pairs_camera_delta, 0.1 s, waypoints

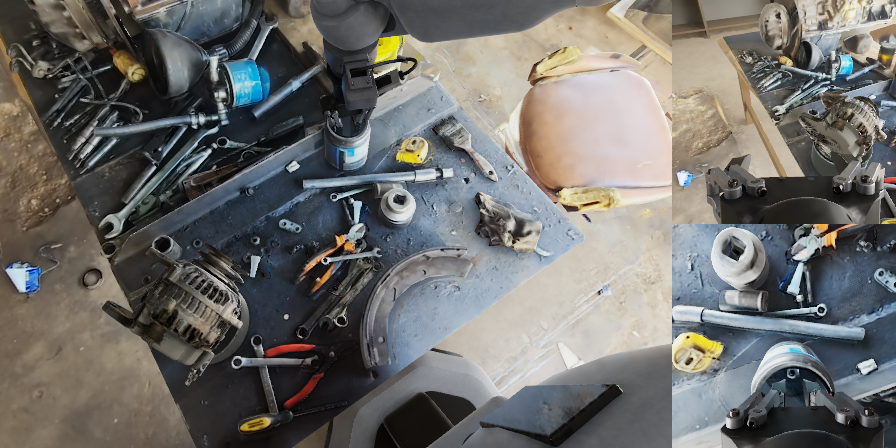R 19 -163 803, -1 36 93, -97 21 -9, 20. L -323 277 417, -16 -56 81, 98 -18 8, 90. Camera 766, 1 -36 -93

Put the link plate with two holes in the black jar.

R: position x=-2 y=-20 z=-66 rotation rx=+0.1 ry=-0.1 rz=-0.3 grip=-1
